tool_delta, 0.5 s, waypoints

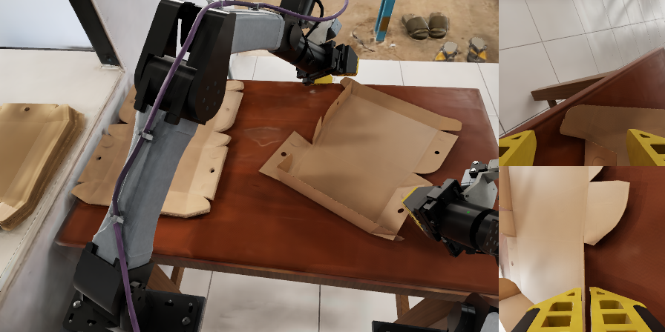R 229 512 277, -35 65 68, 54 73 -42, 1. L 163 504 600, 75 64 17, 64 -63 -44, 59. Camera 542, -6 81 58, 100 8 0

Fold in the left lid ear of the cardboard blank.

R500500500500500500499 L499504504498500500501
